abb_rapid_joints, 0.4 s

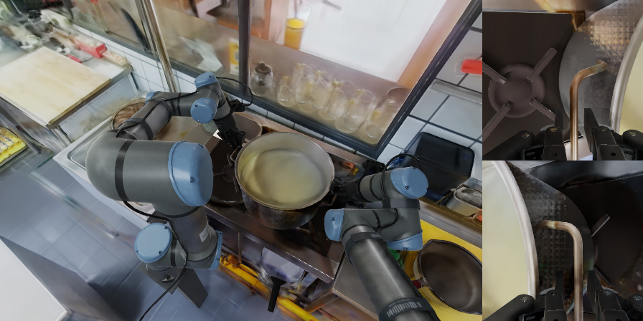R joints -59 -85 -125 -37 105 37, 454 -108 205, 19 41 -89, -2 -91 -42, 24. L joints -62 -91 -113 -79 69 31, 470 297 181, 0 -42 -91, -2 -91 42, 22. Camera -88 -62 1006, 50 31 -81, 53 -85 0
T_ROB_R: MoveAbsJ [-59.3,-84.7,-125.3,-37.1,105.0,36.8], vmax, fine, tool0;
T_ROB_R: g_MoveTo 23.8;
T_ROB_L: MoveAbsJ [-62.0,-91.1,-112.6,-78.8,68.6,31.1], vmax, fine, tool0;
T_ROB_L: g_MoveTo 21.6;

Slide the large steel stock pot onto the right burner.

T_ROB_R: MoveAbsJ [-59.4,-84.8,-125.4,-37.0,105.0,36.7], vmax, fine, tool0;
T_ROB_R: g_MoveTo 0.0;
T_ROB_L: g_MoveTo 21.0;
